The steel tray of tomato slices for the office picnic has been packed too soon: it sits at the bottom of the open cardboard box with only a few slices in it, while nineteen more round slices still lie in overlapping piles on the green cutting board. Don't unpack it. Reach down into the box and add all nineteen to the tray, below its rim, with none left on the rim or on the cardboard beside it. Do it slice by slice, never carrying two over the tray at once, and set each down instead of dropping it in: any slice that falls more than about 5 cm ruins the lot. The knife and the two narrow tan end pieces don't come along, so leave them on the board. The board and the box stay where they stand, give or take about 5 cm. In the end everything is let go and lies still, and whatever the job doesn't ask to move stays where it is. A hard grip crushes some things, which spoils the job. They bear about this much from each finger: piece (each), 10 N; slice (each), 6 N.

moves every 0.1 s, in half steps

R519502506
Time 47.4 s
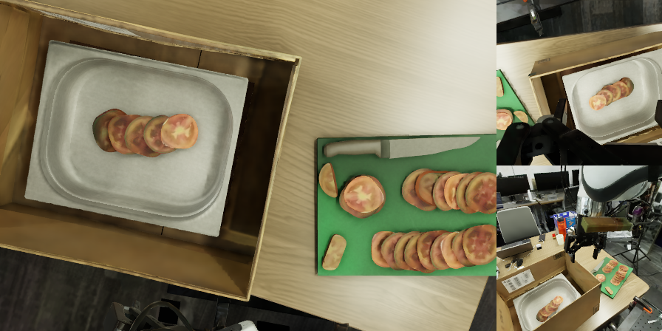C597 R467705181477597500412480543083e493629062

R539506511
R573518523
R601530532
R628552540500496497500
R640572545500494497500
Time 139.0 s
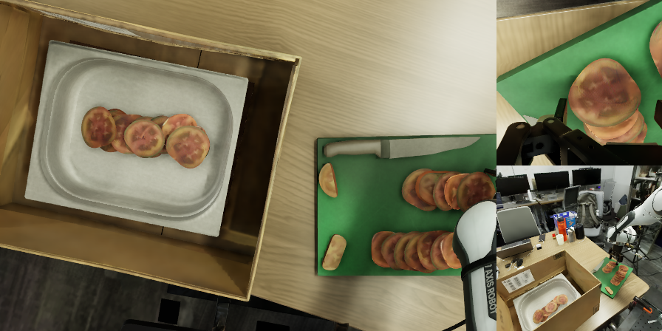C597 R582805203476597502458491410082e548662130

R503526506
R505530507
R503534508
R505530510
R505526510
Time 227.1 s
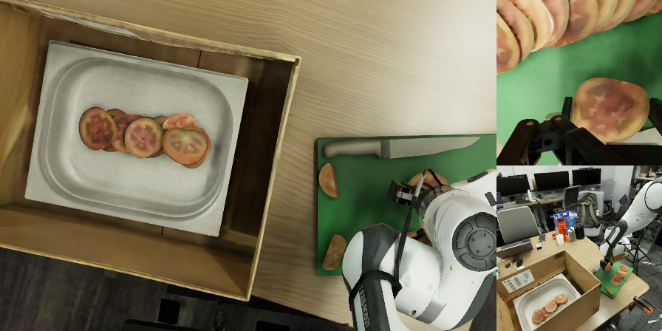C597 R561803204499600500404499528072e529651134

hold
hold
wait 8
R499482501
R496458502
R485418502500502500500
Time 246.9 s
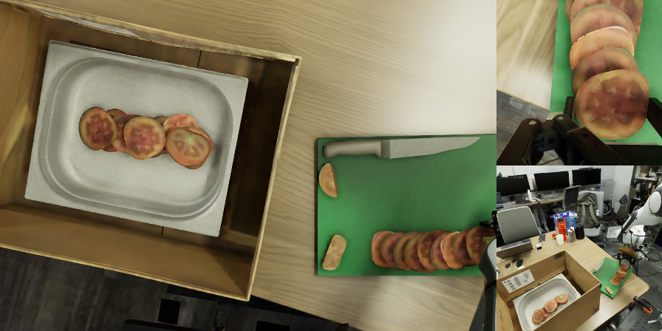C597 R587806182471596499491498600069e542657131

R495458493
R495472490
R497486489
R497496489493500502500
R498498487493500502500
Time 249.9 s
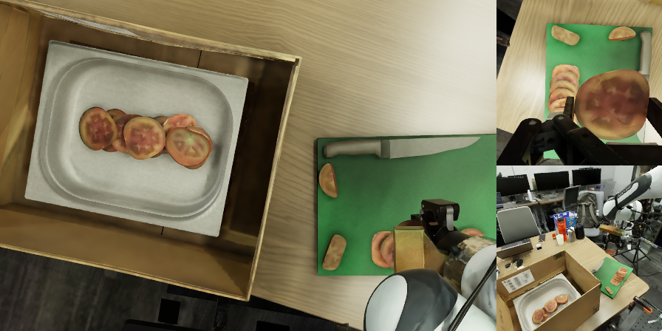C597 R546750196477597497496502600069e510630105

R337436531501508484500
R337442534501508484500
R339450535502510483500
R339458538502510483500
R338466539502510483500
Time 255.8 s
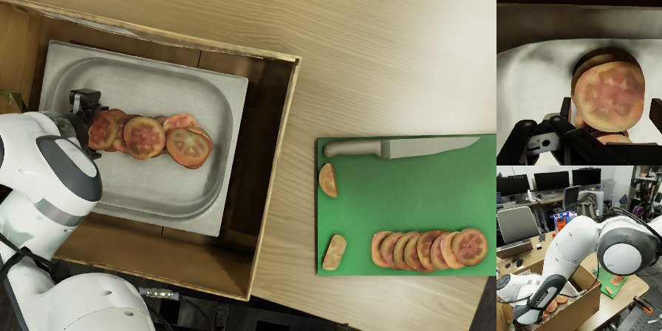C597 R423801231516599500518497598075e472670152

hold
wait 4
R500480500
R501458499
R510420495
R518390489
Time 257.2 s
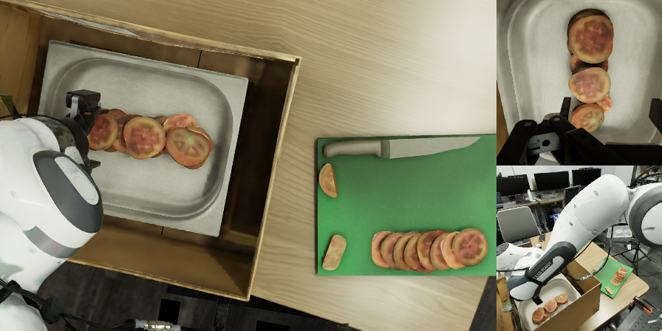C597 R433767231513599501518496598075e482650139

R602348444496494504500
R615360442496494504500
R623370439495494506500
R634386435495494509500
R640398435495492512500
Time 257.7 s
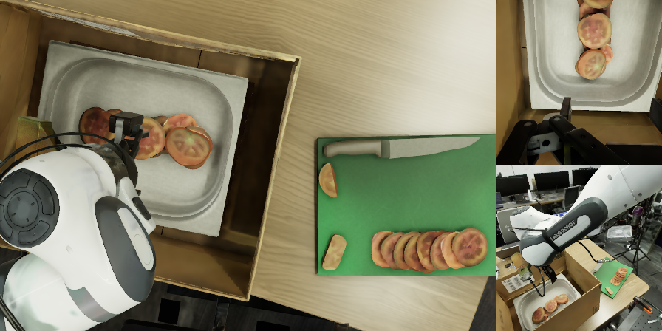C597 R454743224508600501515498599075e491635119

R651426431495490512500
R658450430496490513500
R662478428496490513500
R661494429497490516500
R657506437500488518500
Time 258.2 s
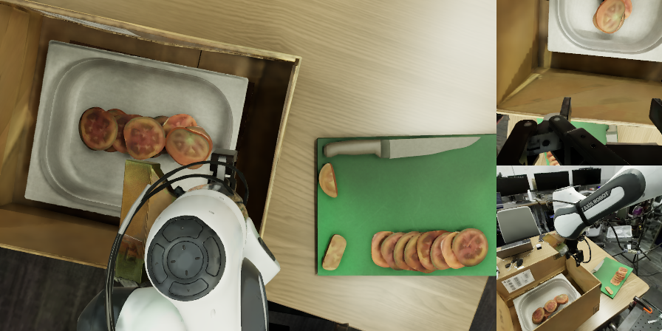C597 R482735213500600498511502599075e497628102

R656514444502488518500
R653520450502488518500
R652524451504488517500
R649530454504488517500
R648536458504490517500
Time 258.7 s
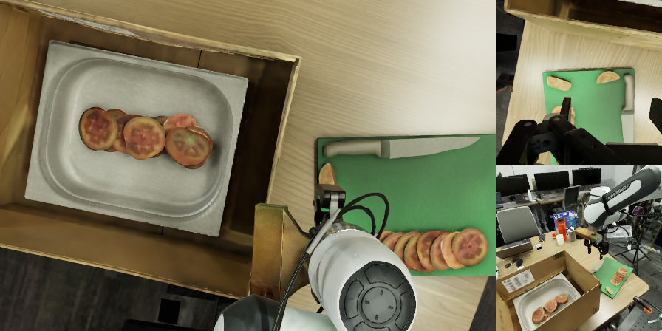C597 R516741200487599497504504600075e502627095

R648544461504490517500
R648550464505490515500
R649564470504490514500
R649574475502490513500
R648588480501490511500
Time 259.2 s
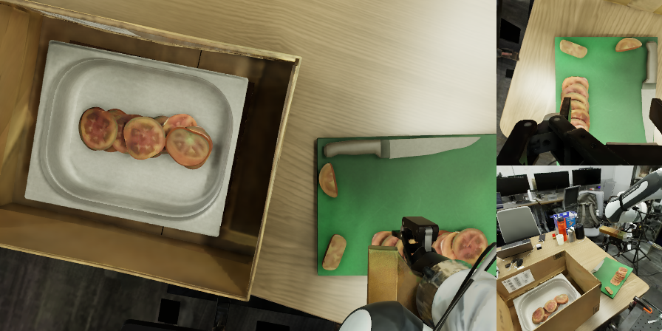C597 R544750188477597498500502600075e508628098

R649598484500492508500
R647610490499492507500
R644620493497492506500
R634634497497492506500
R626644501497492506500
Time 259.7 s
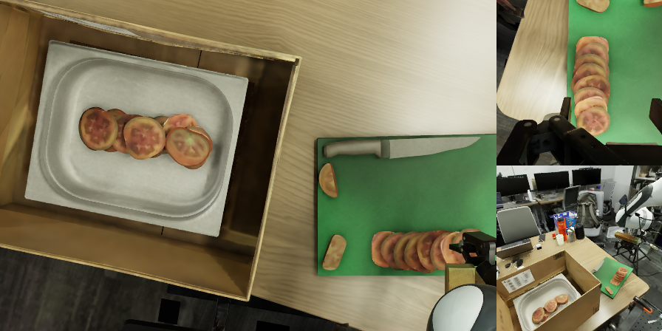C597 R567769180472596498497501600075e519634112

R607650507497494503500
R591650510499494501500
R567638518
R549624523
R533598529
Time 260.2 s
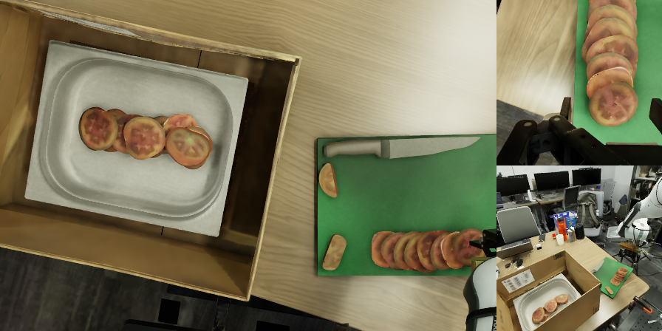C597 R579793176471596497496502600075e530645126

R524578533
R520550532
R516530530
R516518528
R514512526
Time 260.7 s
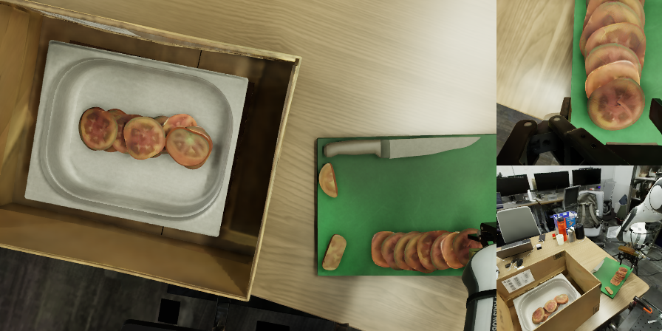C597 R580799177471596497496502600075e533650130

R513512525
R511512524
R511512521
R506512514
R505508507
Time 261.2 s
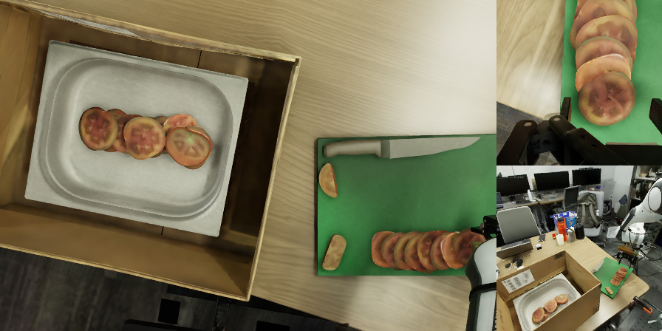C597 R581801180471596497494501600075e535652131

R501504501
hold
R497496497
R497494497
R496494499
R496494499
R496494499
R496494499
R496494499
R496494499
R496494499
R497494497
R497494497
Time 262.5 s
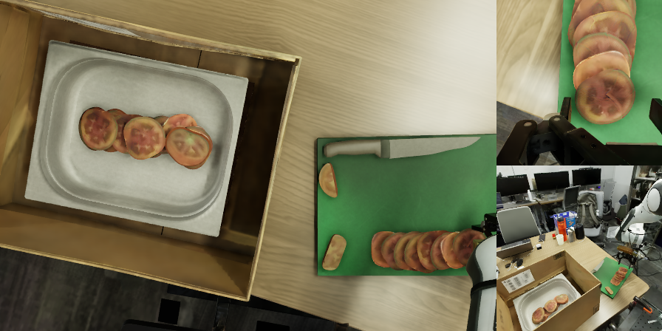C597 R582801180471596497494501600075e535653132

R496496496
R496498496
R497500494
R498500496
R498500496
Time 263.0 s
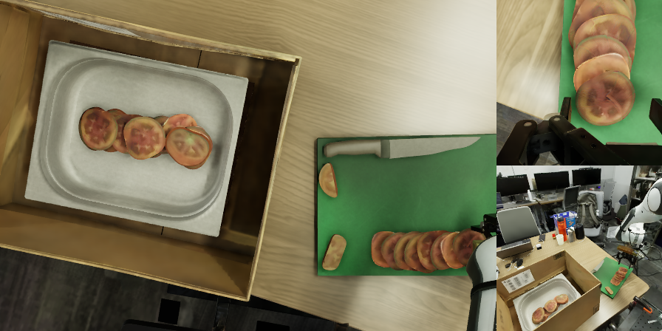C597 R581801180471596497494501600075e535652132

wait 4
R501506499
R501514499499500501500
R500520500
R500524500499500504500
R501528501
R503534503
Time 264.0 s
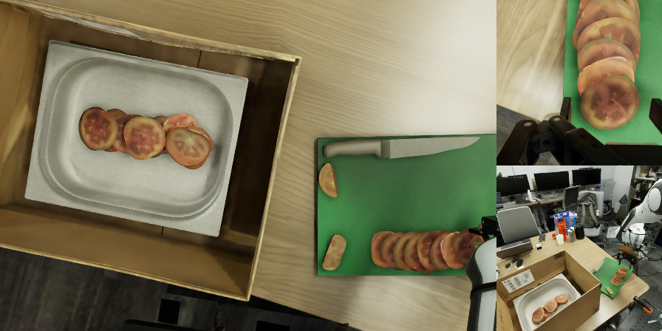C597 R580801179470595497495502600075e535653132

R503538506
R505540507
R508540510
R511536512
R514536515
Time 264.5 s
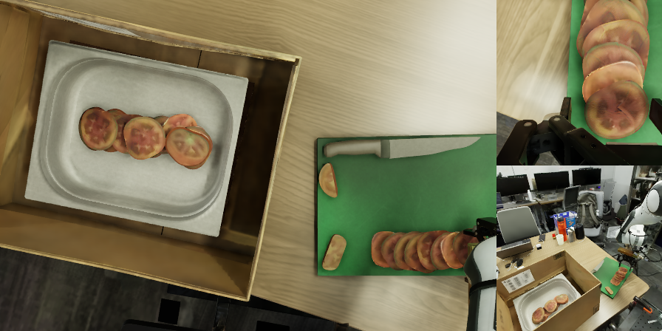C597 R579804178468595496495503600075e536654132

R515536516
R515534516
R516532515
R518528516
R518526516
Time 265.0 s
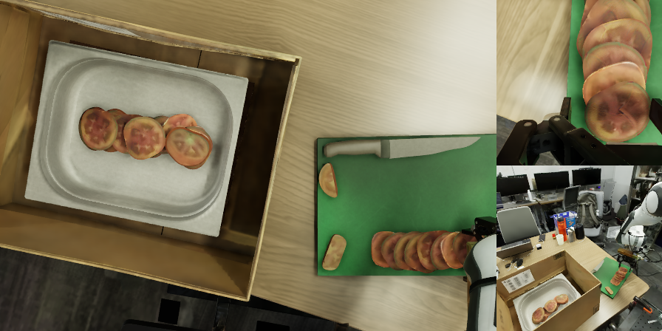C597 R579806177467594496495503600075e537655133

R518524516
R518524516
R515522513
R510518509
R506510505
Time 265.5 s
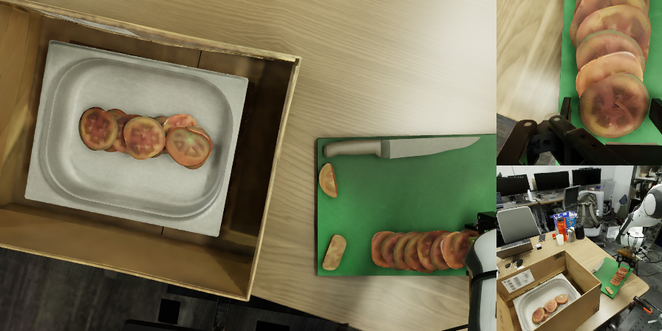C597 R581808179468595496494502600075e538657134

R503502503
hold
R499494499
R497494497
R497494497
R497494497
R497494497
R497494497
R497494497
R497494497
R497494497
R496496496
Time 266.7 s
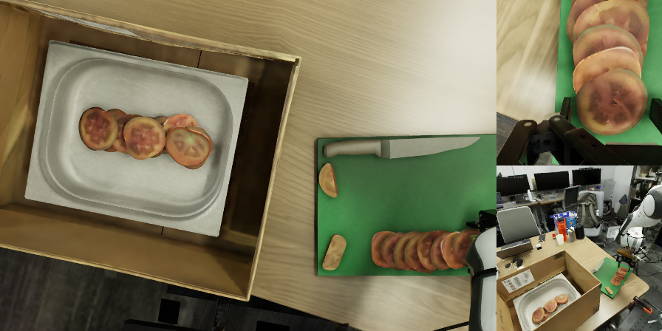C597 R582809180469595497494502600075e539658135

R496496496
R496498496
R496498496
hold
hold
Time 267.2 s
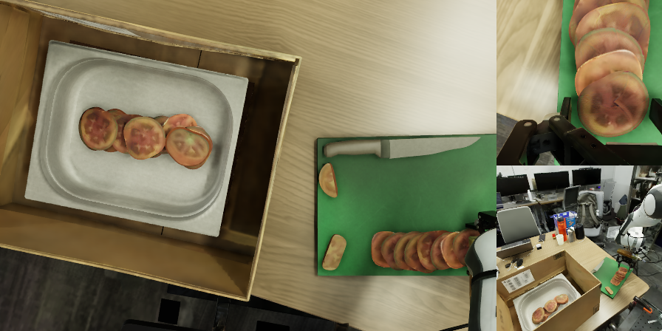C597 R581809179469595497494502600074e538658135

hold
hold
R499502501500500500493
R499502501500500500493
R499500501500500500495
R501498501
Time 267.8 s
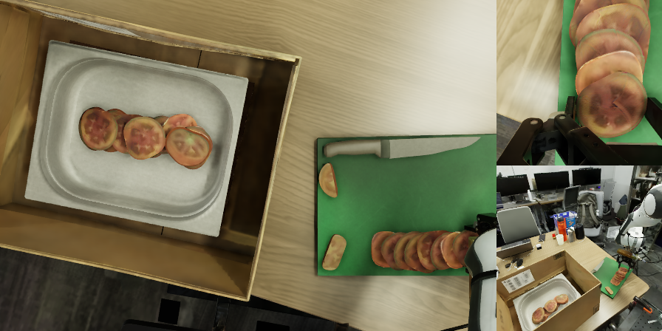C597 R581809179469595497494502600068e538657134

R501482501
R501468501
R500454500
R499446499
R497458494
R497472489
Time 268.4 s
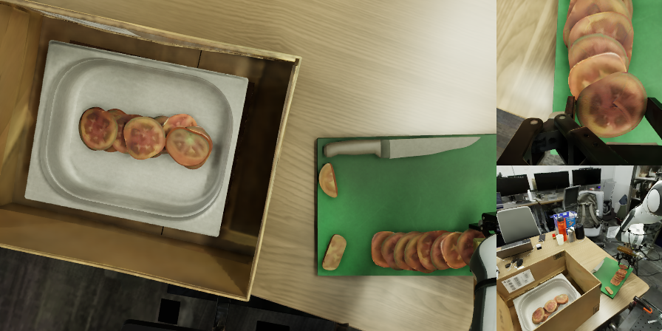C597 R581802181469595499494499600068e537654132

R498486487493500502500
R498494485493500502500
R499498486493500502500
R502498486492500500500
R504498490493500499500
